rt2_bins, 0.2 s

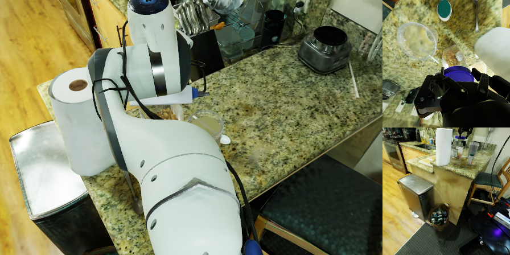R 763 48 216, 29 1 -96, 3 100 2, 84. Camera 155 9 824, 64 -4 -77, -7 -100 -1

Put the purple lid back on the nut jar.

0 129 132 127 128 129 131 52
